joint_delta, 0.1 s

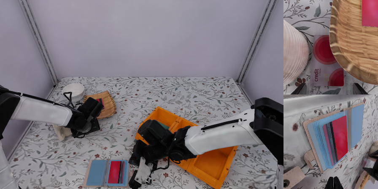R joints 65 111 63 1 -11 -100, 179 54 51, 13 68 -73, 14 71 69, 0. L joints -32 103 51 -15 -30 -51, 354 276 27, 56 24 -79, 41 -91 2, 64. Camera -165 -3 668, 76 3 -65, 3 -100 -2

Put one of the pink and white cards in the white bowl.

L498530478548475499499
